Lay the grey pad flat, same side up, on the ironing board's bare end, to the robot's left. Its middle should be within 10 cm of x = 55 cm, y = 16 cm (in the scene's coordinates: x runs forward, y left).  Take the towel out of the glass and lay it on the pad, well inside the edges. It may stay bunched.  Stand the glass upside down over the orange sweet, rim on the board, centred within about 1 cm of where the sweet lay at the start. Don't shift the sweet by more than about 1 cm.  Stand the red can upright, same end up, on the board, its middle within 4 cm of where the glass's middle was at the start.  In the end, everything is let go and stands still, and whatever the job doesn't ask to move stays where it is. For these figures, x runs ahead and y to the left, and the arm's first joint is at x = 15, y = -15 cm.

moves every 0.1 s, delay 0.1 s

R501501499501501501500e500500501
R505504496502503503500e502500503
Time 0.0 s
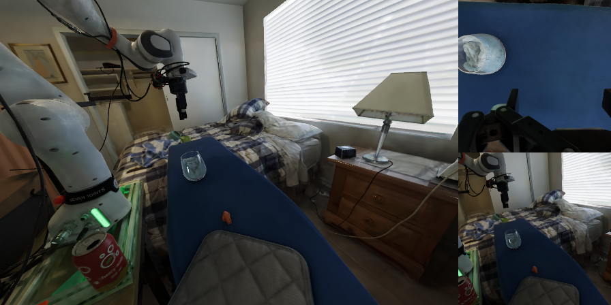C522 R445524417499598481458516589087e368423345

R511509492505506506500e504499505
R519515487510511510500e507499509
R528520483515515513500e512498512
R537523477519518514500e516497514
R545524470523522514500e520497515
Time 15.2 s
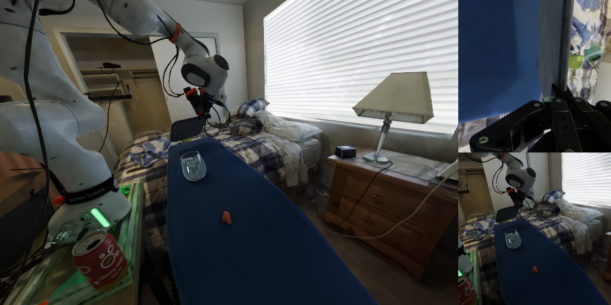C522 R454528461452563561458423548004e402425360

R496501498
R498500498
hold
hold
hold
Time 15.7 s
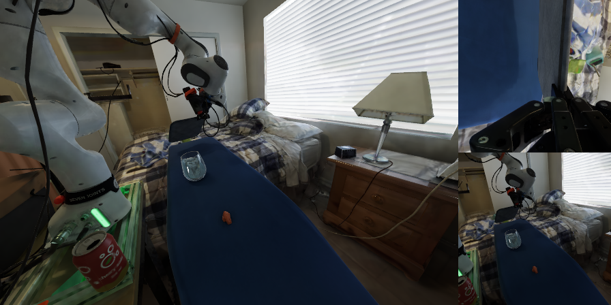C522 R453528461451564559459423549004e402425360

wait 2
R500509499
R500519499
R502530497
R505539496
R509543493
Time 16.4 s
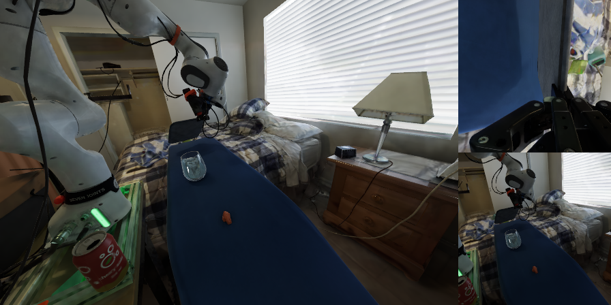C522 R452531460451565558460424551004e403426360

R513544491
R515543488
R517543487503499499497
R517543487502499498497
R516543488502499498497
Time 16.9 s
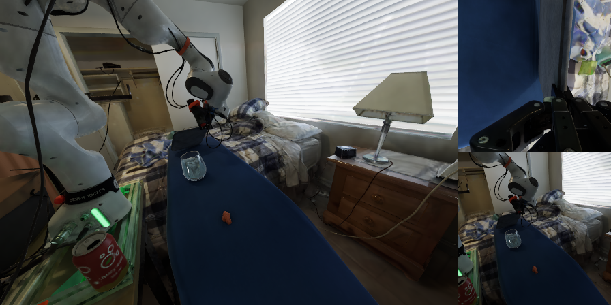C522 R456543455450564558461423551004e412428359

R515545489501499497497
R514548490500499497496
R513551491500499496496
R511552492499499496495
R510553493499499496494
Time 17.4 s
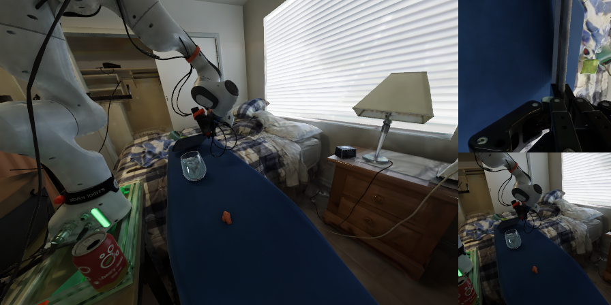C522 R459551451449562560462421549007e420432357

R508552494499499496493
R507551495499498496492
R507550495498498496491
R505542497498498496490
R504535498498499496490
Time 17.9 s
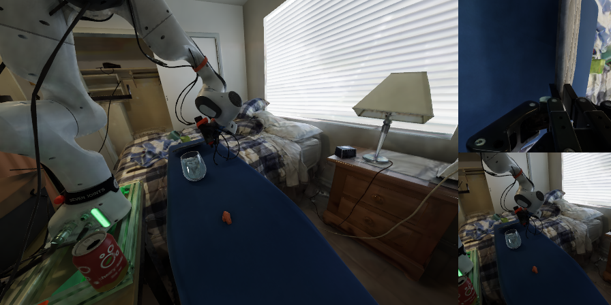C522 R462560449449561560462421549011e427436357

R503529499498499495526
R502525499498499495525
R502524499498499495525
R499519500499499497516
R498514500500498498507
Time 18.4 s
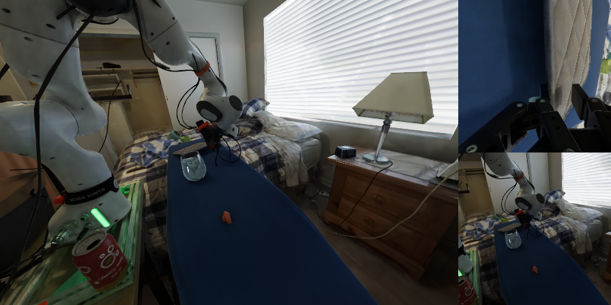C522 R463565449451563560461423550033e430438357

R499508500
R500503499
R502499500
R502497500
R502497501
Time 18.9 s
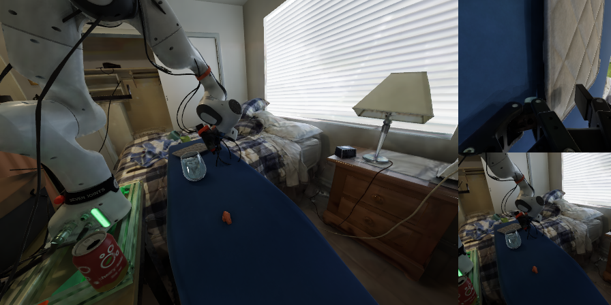C522 R462569448451564559459423549037e432440358

R501497501
R501497501
R506494494
R511492487
R515477481
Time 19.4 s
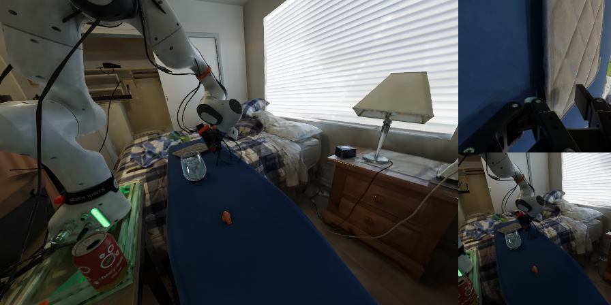C522 R463569448451564559458424549037e432439357

R515462477
R512444479500500501506
R507432482499501501506
R501437487498501501506
R497446490497501501500
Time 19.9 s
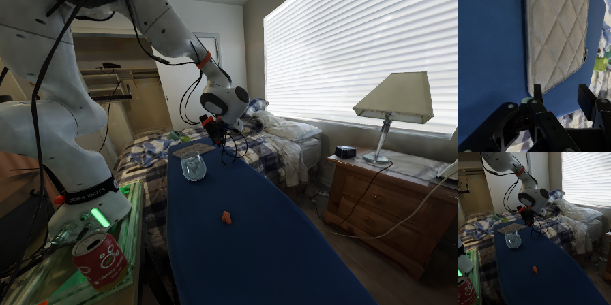C522 R470556443452563560457423547043e426435355

R494466493497501502500
R493482494498501503500
R492493495498501504500
R492498495499501504500
R493499495499501504500
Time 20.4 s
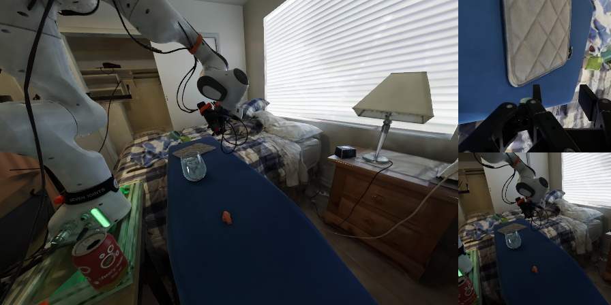C522 R470545442452565559456424548044e418430355

R493499495499501504500
R495499495499501503500
R496499497
R497498499
R498498501
